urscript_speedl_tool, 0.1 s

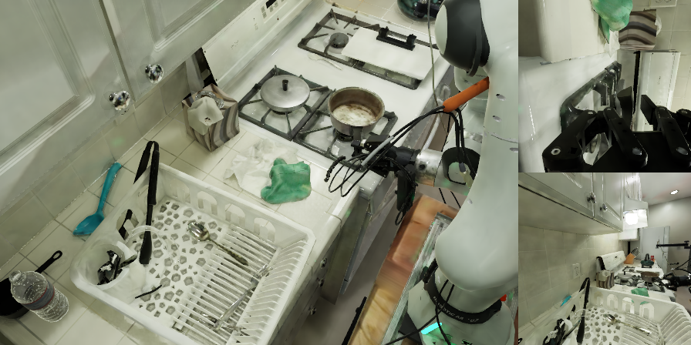R 261 860 708, -82 25 51, -22 -97 12, 35. Camera 929, 0 81 59, 100 0 0

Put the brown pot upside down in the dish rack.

speedl(in_tool([0.000, 0.000, 0.000, 0.00, 0.00, 0.00]), a=5)
rq_move(162)
